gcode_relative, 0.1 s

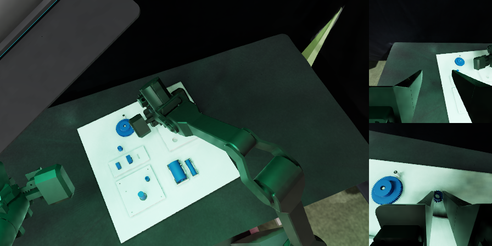R 533 -44 44, 62 18 -76, 27 -96 -1, 12. L 353 243 282, 75 -1 -66, 0 -100 1, 50. Camera 131 -8 757, 41 -14 -90, -36 -93 -2

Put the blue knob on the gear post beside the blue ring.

T1 G91 G1 X4.0 Y17.6 Z4.8 A0.0 B0.0 C3.3 S0.0
T2 G91 G1 X0.0 Y0.0 Z0.0 A0.0 B0.0 C0.0 S50.1
